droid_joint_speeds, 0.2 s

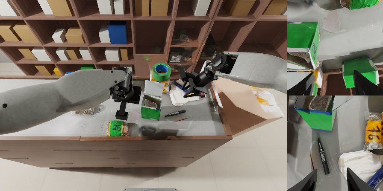R joints -83 -54 105 99 -41 -24 46, 559 -139 167, 0 50 -87, 100 0 0, 43. L joints 63 53 -81 -119 -43 -30 76, 501 123 195, 29 -4 -96, 15 99 1, 56. Torso joints -57. Base. Camera 158 60 727, 56 0 -83, 0 -100 0

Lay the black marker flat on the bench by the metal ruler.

[0.31, -0.04, -0.32, 0.01, 0.67, 0.50, 0.51, 0.52, 0.00, 0.00, 0.00, 0.00, 0.00, 0.00, 0.00, 0.39, 0.000, 0.000, 0.000, 0.00]
